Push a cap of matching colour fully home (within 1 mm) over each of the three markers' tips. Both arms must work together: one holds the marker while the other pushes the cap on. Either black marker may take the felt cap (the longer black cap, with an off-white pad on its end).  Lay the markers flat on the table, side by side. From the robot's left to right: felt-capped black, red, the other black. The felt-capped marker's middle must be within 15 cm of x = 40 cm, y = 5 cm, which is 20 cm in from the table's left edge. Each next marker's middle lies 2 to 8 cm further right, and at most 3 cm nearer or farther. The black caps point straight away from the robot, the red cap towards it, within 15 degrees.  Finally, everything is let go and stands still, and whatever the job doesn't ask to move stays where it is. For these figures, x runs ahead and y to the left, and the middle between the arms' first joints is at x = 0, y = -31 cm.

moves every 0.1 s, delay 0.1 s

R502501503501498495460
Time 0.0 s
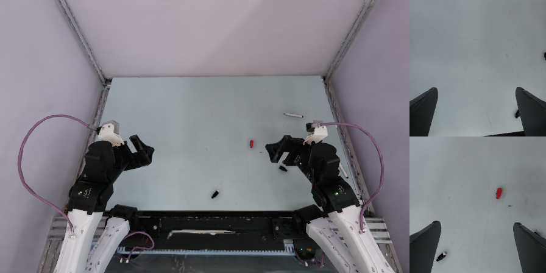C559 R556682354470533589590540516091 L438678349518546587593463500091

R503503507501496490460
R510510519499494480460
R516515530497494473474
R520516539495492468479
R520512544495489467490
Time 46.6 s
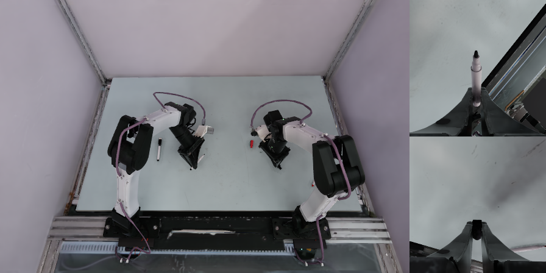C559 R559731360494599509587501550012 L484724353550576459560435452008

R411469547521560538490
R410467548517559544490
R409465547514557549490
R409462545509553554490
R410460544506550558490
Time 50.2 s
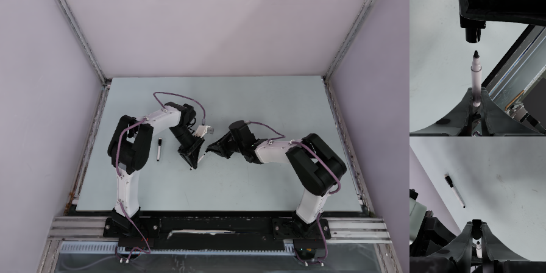C559 R497723374441564549546576454012 L484724353550576459560435452008

R502502498
R502503498
R502502498
R502503499
R502502499
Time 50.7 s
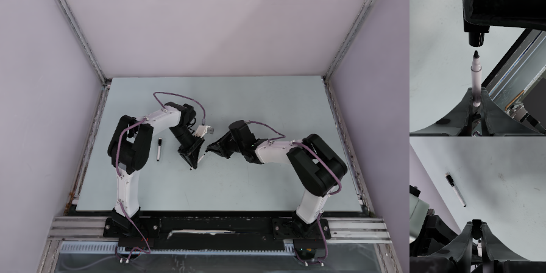C559 R498723374442565549546576454012 L484724353550576459560435452008

R501502499
hold
hold
hold
hold
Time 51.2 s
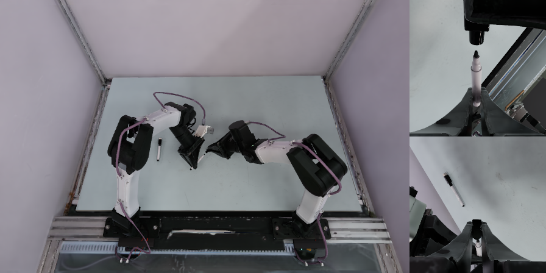C559 R498723373442565548547576454012 L484724353550576459560435452008

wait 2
R499500499
R498500498
R496500496500499500490
R494500494
R490500490500497500490
R486500485500495500490
R487500485500495500490
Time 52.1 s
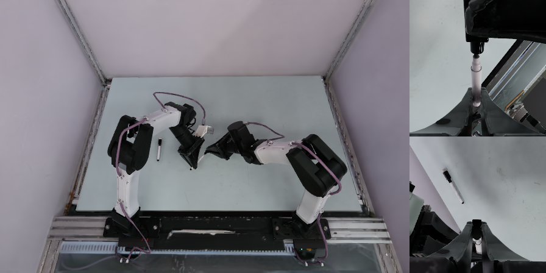C559 R495723371440565546548576455012 L484724353550576459560435452008

R488500487500496500490
R489500488500496500490
R490500488500497500490
R491500490 L501501502
R492500491 L502501502
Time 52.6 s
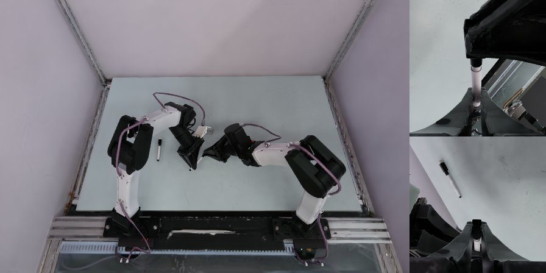C559 R493723369439566545549575457012 L483723352548576457561436453008

R493500492 L503501503
R493500492 L503501503
R493500492 L503501503
R494500492 L503501503
R494500493 L503501503
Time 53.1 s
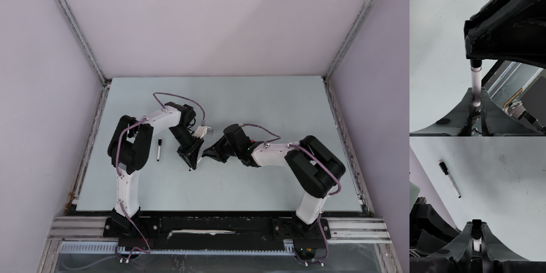C559 R493724368439566545550575457012 L483724352548577458561436453008

R495499494 L503501503
R497500496 L502500502
R497500496 L502500502
R497499496 L502500502
R497499496 L502500501
R497500496 L502500501
R497500496 L502500501
R497500496 L502500501
R497500496 L502500502
R498500496 L502500502
R498500496 L502500501
R498500496 L502500501
R498500496 L502500501
R498500497 L502500502
R498500497 L502500502
R500500499 L502500502
R502500501499500501490 L502500502
R502500501499499501521 L502500501
R501500501499499501521 L502500502
R501500501499499501519 L502500501
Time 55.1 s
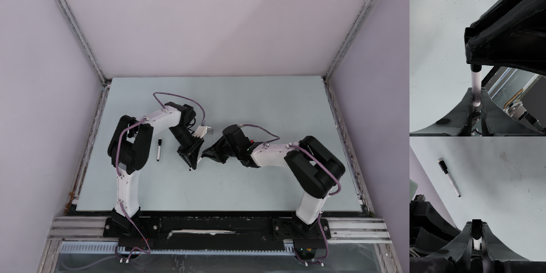C559 R490723365436565541550576458030 L485724355552576461558435450008

R509501511501504499500 L494499493496501504493
R512501517502506498500 L492498490495501505493
R512501517502506498500 L492499491495500505493
R512501516502506498500 L493499492496500505493
R513500512502505497500 L493500492496500504493
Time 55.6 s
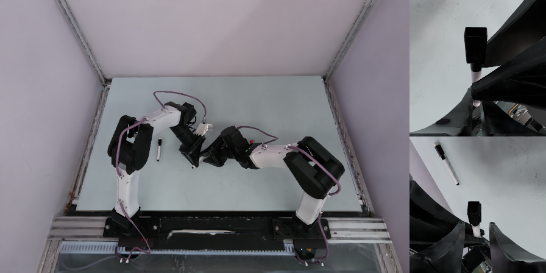C559 R490723364435565539551575458031 L485724355552576461558435450008

R516499509501505496500 L493500493496501504493
R529495501502505492500 L486505501498494514493
R543492494503504487500 L479510509500488524493
R567498489504505479500 L470514526506475537493
R586510485503506471500 L464515539511465547493
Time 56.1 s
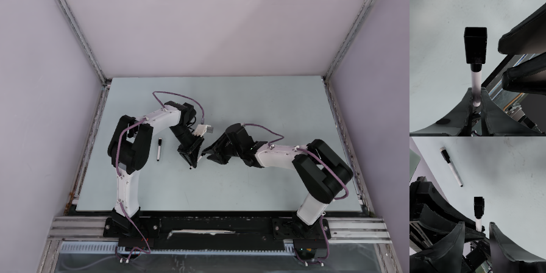C559 R497716365438565544551576459031 L481724355543582463570444456008

R599526480499505465500 L463514549516457549493
R605535476494504461500 L464513557521453547493
R606537474491502461500 L473519553521460535493
R606536471488500462500 L482525548520468525493
R605534470485497464500 L488533532514479516493
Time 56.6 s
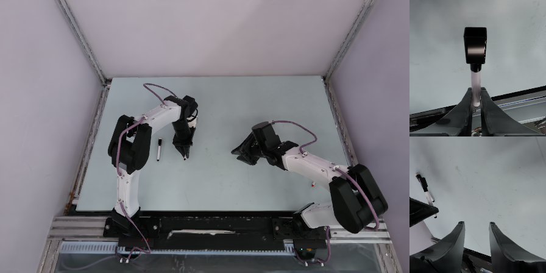C559 R530718362464580549568558455031 L472728369509599489599490489008

R603531469483495466500 L491538520509487511493
R601529468480493469500 L491532510505492508493
R598524468479491473500 L490528501502495506493
R596518470477490477500 L491519500502497505493
R594515472476489480500 L493513502503498504493
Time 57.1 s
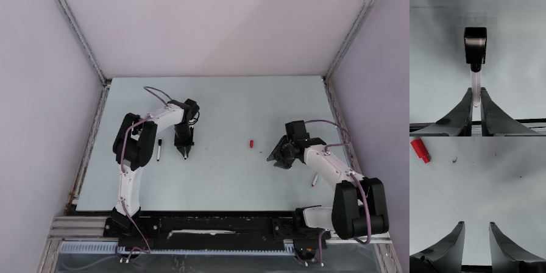C559 R567724358490593535579529446031 L470736372503600493600497498008

R591516470473488485500 L493510503503498504493
R588516467472487489500 L494510503503498504493
R580514470473489494500 L493510502503498504493
R572512474475491497500 L493510502503498504493
R551509478480492499500 L494508502502499503493
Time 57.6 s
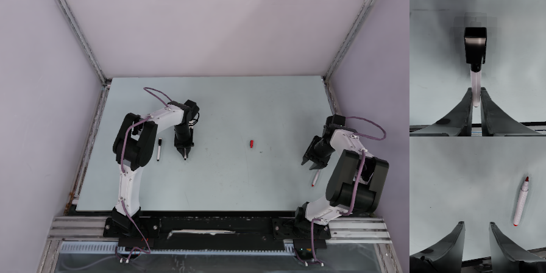C559 R600729355499599513582508443031 L470737372502600494600498499008

R533507481484494500500 L496505502
R513505480487494500500 L499502503
R504503482489495500500 L499502501
R501503482490496500500
R501503483490497500500
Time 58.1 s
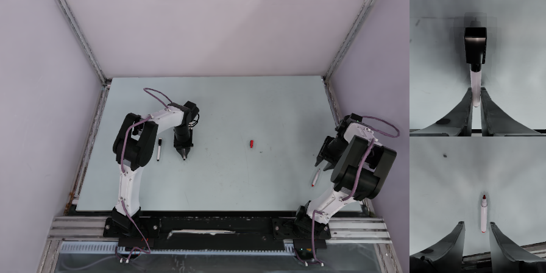C559 R608730354498600507584505445031 L469738373500600496600500499008

R501503484490497500500
R500503484490498499500
R500503486492498499500
R500501489494499500500
R500500493497499500500
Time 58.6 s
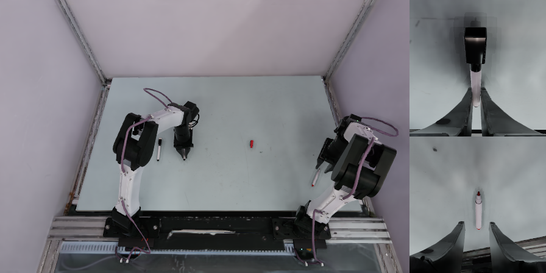C559 R609730351499600501585501447031 L469739373500600496600500499008

R499501497
hold
hold
hold
R502504506502501499500 L500499499500500500520
R504506510504501498500 L500500499500500500520
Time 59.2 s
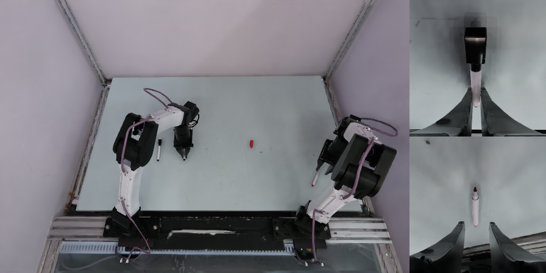C559 R609730350499600499585500448031 L469739373500600496600500499009

R503516509504500498500 L500499500500500500518
R502524508504500498500
R498529502502500499500
R495530496499500501500
R495522496
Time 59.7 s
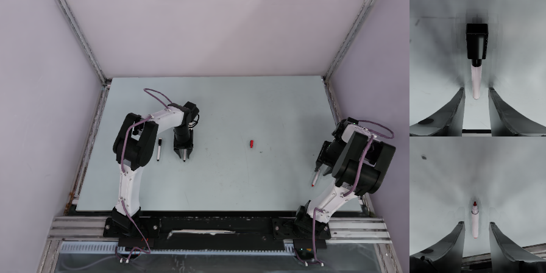C559 R609737350499600498585500448031 L469739372500600496600500499026

R496515498500500500500
R497509499
R497506500
R497506500
R497506500
R497506500
R498506500
R498506500501500500468
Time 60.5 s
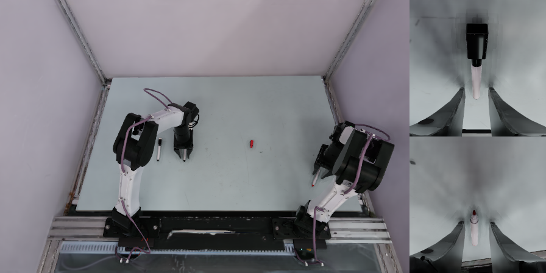C559 R608739349499600497585499448031 L469739372500600496600500499026

R498506500501501501468
R497506500501501501479
R497505501501501501493
R496505501501501502493
R497505501501501501493
